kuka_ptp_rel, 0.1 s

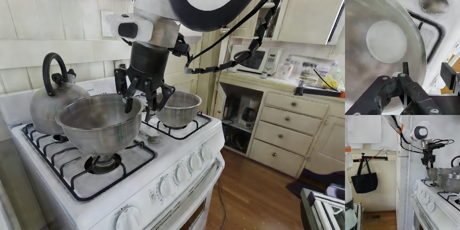R joints -9 2 14 -116 -3 132 -88, 620 45 147, 25 -1 -97, -97 -8 -24, 50. Camera 400 379 330, 33 -84 -42, -92 -38 4

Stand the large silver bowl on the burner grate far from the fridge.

PTP_REL {A1 0.00, A2 0.39, A3 -0.04, A4 -0.38, A5 -0.19, A6 0.97, A7 0.17}
GRIP(50.0)
